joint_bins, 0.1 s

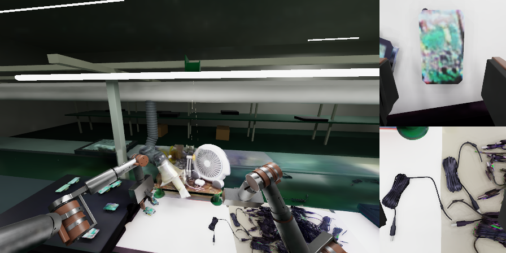R joints -49 86 74 -114 -1 125 31, 634 -214 183, 53 -6 -85, -11 -99 0, 72. L joints -148 -82 129 -49 -49 93 75, 751 260 66, -6 -17 -98, -94 35 0, 52. Torso joints 433. Base. Camera 132 2 692, 97 1 -25, 1 -100 0

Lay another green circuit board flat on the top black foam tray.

128 128 128 128 128 128 128 255 131 127 129 129 129 124 128 187 128 128 128 128
